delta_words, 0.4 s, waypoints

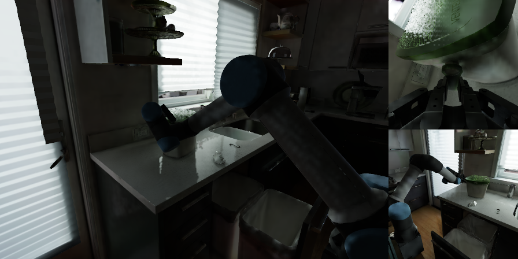R -170 310 965, -5 53 85, 65 66 -38, 16. Camera 479, 1 30 95, 100 -3 0

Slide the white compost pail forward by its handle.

R right 72 up 4 near 133 ccw 27 close 16
